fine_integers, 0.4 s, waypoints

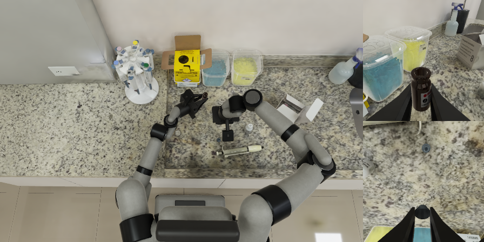R 421 -127 151, 7 -1 -100, -5 100 -1, 17. L 522 -51 156, 54 -84 -12, -84 -54 4, 20. Camera 15 27 1242, 35 2 -94, 1 -100 -1
42133,-12708,15094,-812,30684,-173,1739,52237,-5135,15554,17373,-9039,15036,2023

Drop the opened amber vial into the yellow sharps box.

40616,-12517,7189,1027,30815,-91,1159,58642,-745,17633,19831,-7087,16397,907
